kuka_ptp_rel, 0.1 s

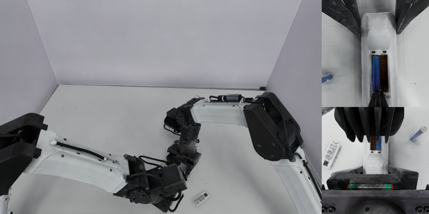R joints 44 135 103 -68 -25 73, 241 -65 15, -42 19 -89, 50 86 -5, 50. L joints -77 114 72 -26 -21 -41, 161 -12 34, 42 -25 -87, -54 -84 -2, 0. Camera -165 1 671, 76 0 -66, 1 -100 2

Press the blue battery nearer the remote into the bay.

R: GRIP(39.7)
L: PTP_REL {A1 0.05, A2 -0.12, A3 0.05, A4 -0.21, A5 0.02, A6 0.05}
